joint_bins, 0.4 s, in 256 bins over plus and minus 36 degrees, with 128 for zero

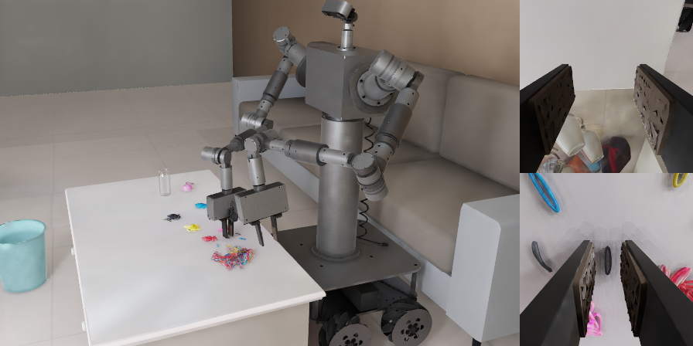R joints 142 -119 -98 -45 9 86 -69, 405 -6 20, 0 1 -100, 95 32 0, 16. L joints 50 67 -42 -99 -61 95 21, 378 339 159, -13 11 -99, -99 -7 12, 40. Camera 895 1678 897, -32 -88 -34, -94 34 0

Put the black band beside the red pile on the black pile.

129 129 124 132 131 124 130 54 128 128 128 128 128 128 128 129
